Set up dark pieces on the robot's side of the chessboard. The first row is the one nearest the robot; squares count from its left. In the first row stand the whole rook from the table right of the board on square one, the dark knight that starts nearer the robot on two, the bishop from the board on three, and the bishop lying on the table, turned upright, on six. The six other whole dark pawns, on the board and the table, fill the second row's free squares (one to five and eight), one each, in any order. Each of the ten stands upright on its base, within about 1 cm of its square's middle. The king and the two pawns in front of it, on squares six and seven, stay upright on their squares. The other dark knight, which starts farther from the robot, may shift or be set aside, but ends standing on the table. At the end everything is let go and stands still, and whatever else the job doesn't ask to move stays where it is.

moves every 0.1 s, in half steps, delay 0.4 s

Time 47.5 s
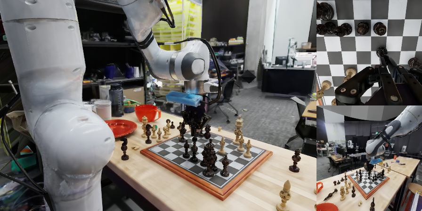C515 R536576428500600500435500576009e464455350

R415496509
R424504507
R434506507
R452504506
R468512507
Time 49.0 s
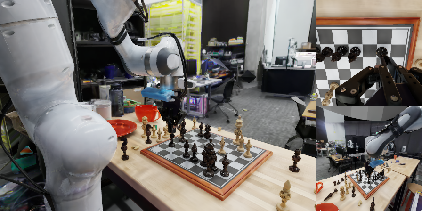C515 R514575429500600498435501576009e454454344

R499512518
R499510518
R499508516
R500506510
R503502507
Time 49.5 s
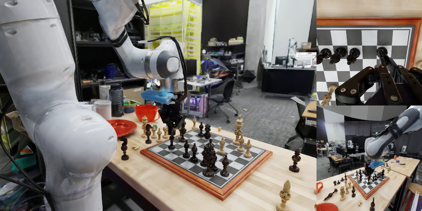C515 R514576430500600499435501576009e454454345

R504498503
R504496503
R504496503
R502496502
hold
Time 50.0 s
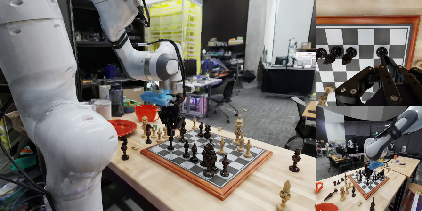C515 R513578431500600500435500576009e456454346

hold
hold
hold
R498504500
R498508500
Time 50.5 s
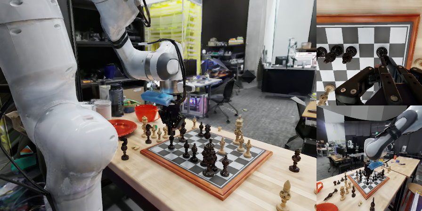C515 R514578432500600500435500576009e456454346

R500506500500500500514
R500504500500500500511
R502502500500500500511
hold
hold
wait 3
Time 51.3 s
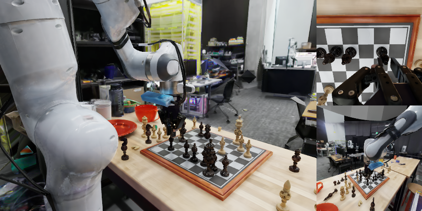C515 R513578432500600500435500576019e456454346

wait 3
R502486500
R502470500
R507442518
R511418532
R515418553498498500509
R519430566498500502509
R521450577496500501507
R514476557
R517490562494500501500
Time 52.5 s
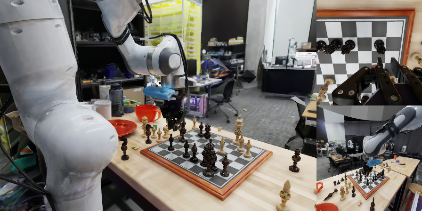C515 R517568438501600502435499576025e457454347

R522496569492500501500
R525494576492500501500
R530496584492500501500
R531498589494500501500
R528500580494500501500
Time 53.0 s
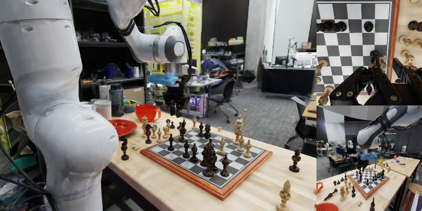C515 R520563450500600503435498576028e462455352

R528504582494500501500
R530504584492500499500
R524502569492500499500
R526506574494500499500
R527510578494500499500
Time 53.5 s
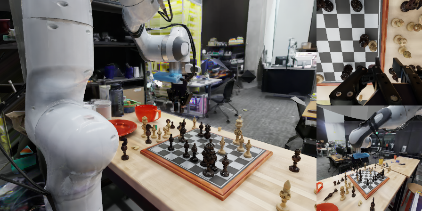C515 R525563465499600503435497576028e471459363

R529516578494500499500
R529520578494500499500
R526528572494500499500
R524530561494500499500
R519520542494500499500
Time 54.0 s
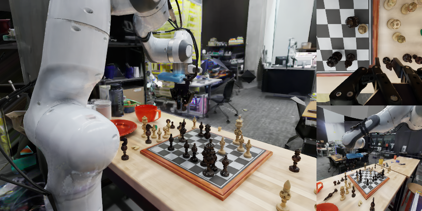C515 R530566480499600502435498576028e480466374

R515518529494500497500
R513514521494500497500
R509512516494502497500
R508506510494502497500
R507506505494500497500
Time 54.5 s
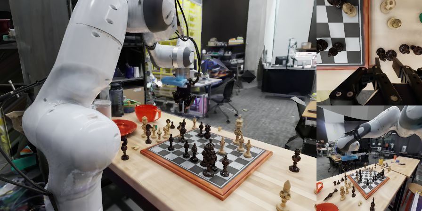C515 R533573490499600502434497575028e486473383

R508506503495500495500
R506506501495500495500
R506504501495500495500
R506506501
R506506501
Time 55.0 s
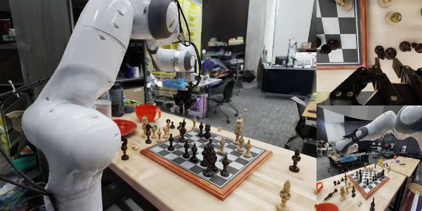C515 R534576492498600501435498576028e488476386

R506502501
R506498501
R508494503
R508492503
R508490503
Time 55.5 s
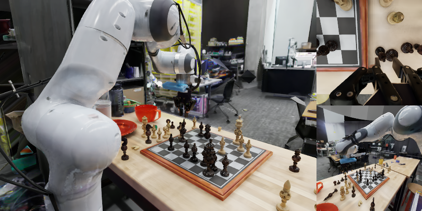C515 R534579492498600500434499576028e488477386

R508492501
R504492501
R502496500
hold
hold
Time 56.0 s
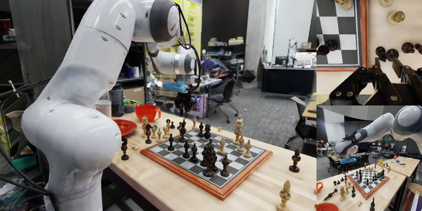C515 R534578492500600500434500576028e488477387

R501500496
R499500496
hold
hold
hold
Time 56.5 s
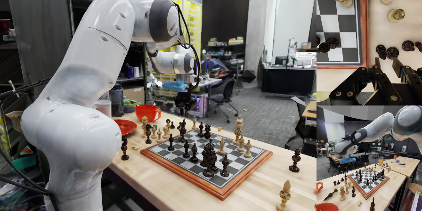C515 R535578492501600500435501576028e488477387

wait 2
R500508502
R499516504
R499518504
R499522506
R501522506
R503522509
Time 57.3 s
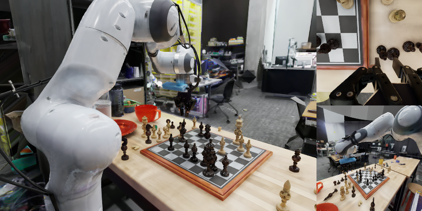C515 R534579492500600499435501576028e488478387

R505518509
R505516509
R506514511
R506512511506500499489
R505508509506500499489
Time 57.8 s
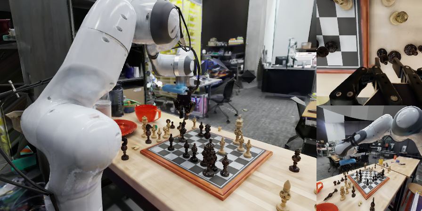C515 R534582491499600497434502575028e489479388

R505506509504500499491
R505504507
R505504507
R505504507
R505504507
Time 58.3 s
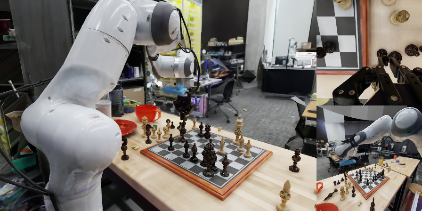C515 R534583492499600498434501575017e489479389

R501504504
hold
hold
R500500500500500500483
R498500498500500500483
R498500498500500500485
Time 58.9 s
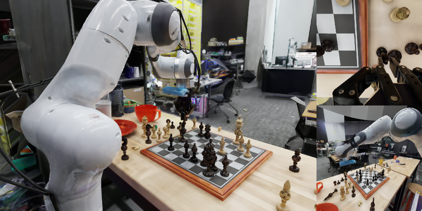C515 R535584493500600499434500576017e489480389

R498500498500500500491
R498500498500500500491
R498500498500500500491
hold
hold
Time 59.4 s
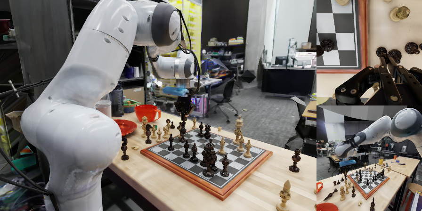C515 R535584493500600499434500576009e489479388

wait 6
R498482498
R498466498
R495430491
R491396484
R477374457
R463362434
R452388416
R446416403
R443444396497498506491
R454468417497496506491
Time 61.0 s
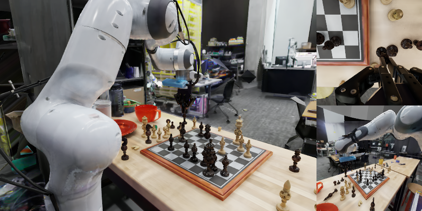C515 R533566490502600501435501576009e484472382

R454480415499496506491
R452486414499496506491
R447488407501496504491
R446490405
R445492401
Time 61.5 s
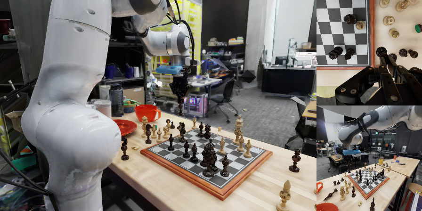C515 R526557476502600499436502577009e475462370

R447492407
R449498408
R449502408
R459502424
R459510424
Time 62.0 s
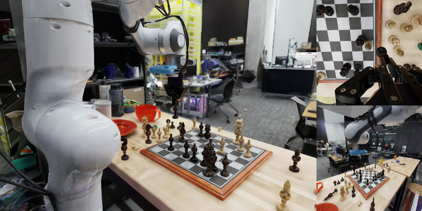C515 R519556461501600498436502577009e467457359

R459514424
R468512441
R473524448
R475536455
R483550469
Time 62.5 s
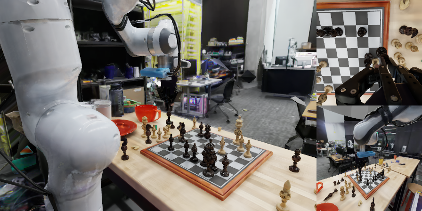C515 R510559446501600498436502577009e457454348

R489556482
R493542493
R496536501
R497532508
R498530512501496504491
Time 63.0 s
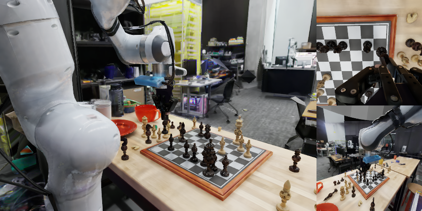C515 R507566439501600499436502577009e453454343

R498522512501496504491
R498520514
R498518514
R498518512
R498518512
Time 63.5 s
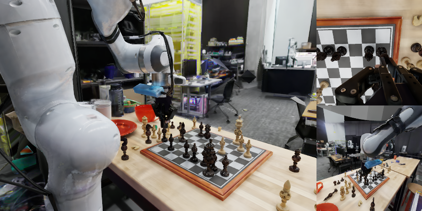C515 R507573437501600499436501577009e454454344

R498518512
R498518512
R498514512
R500508512
R500504512
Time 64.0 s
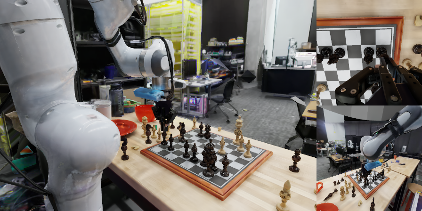C515 R507576437501600500436501577009e455454346

R500500512
R500500512
R500500512
R500500512
R500500510
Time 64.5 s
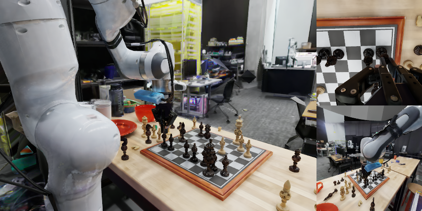C515 R507578437501600500436501577009e456454347

R503498509
R503498507
R501498504
hold
hold
hold
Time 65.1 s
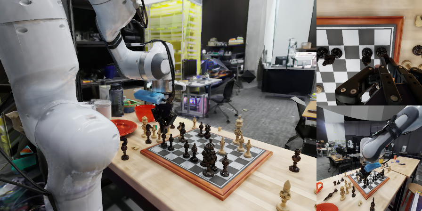C515 R507578438500600500435500576009e456454348

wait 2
R498502498
R498506498
R498506498498500500514
R498506498498500500511
R500504498500500500511
R500502498500500500510
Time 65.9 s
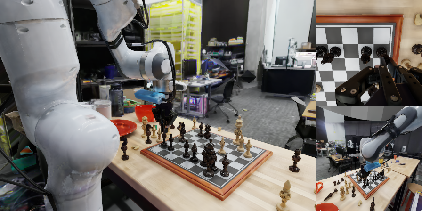C515 R507578439500600500435500576009e457454348

hold
hold
hold
hold
hold
